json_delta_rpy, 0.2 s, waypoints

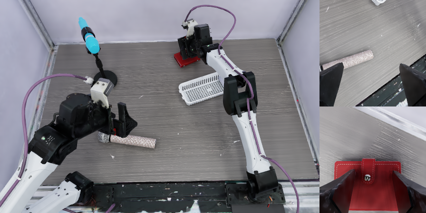R 655 -103 38, 73 35 -58, 44 -90 1, 56. L 190 144 255, 64 -58 -51, -46 -82 34, 90. Camera -166 14 960, 49 2 -87, -1 -100 -2

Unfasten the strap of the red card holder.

{"right": {"position": {"x": -5.7, "y": 3.1, "z": -8.1}, "rotation": {"roll": -0.4, "pitch": 1.4, "yaw": -0.2}}, "left": {"position": {"x": 0.0, "y": 0.0, "z": 0.1}}}
